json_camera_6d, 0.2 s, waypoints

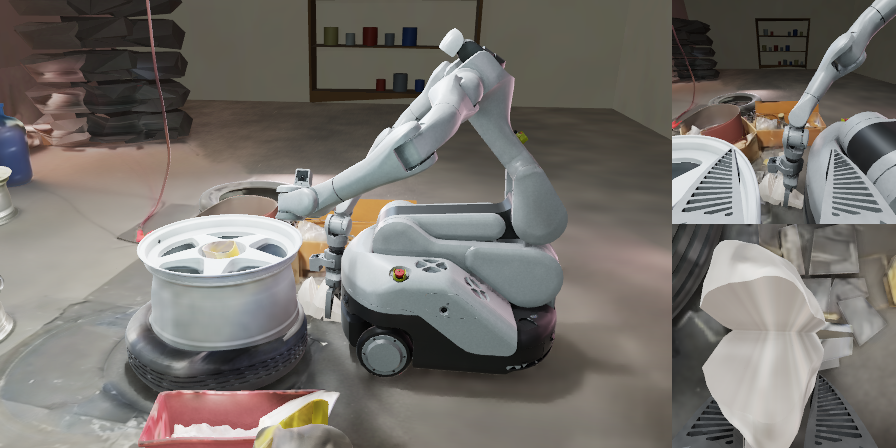R -12 311 2177, -5 92 40, 33 -36 87, 91. L -67 -52 1776, 13 0 99, 99 5 -13, 118. Camera 1073, 0 -94 -34
{"right": {"position": [-0.012, 0.311, 2.177], "rotation": [-0.944, -0.175, 0.281, 0.327, -0.362, 0.873], "gripper": 0.091}, "left": {"position": [-0.067, -0.052, 1.776], "rotation": [0.049, -0.999, -0.003, 0.990, 0.049, -0.133], "gripper": 0.118}}

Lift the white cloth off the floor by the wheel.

{"right": {"position": [-0.008, 0.310, 2.174], "rotation": [-0.941, -0.169, 0.292, 0.335, -0.355, 0.873], "gripper": 0.093}, "left": {"position": [-0.067, -0.052, 1.776], "rotation": [0.049, -0.999, -0.003, 0.990, 0.049, -0.133], "gripper": 0.120}}
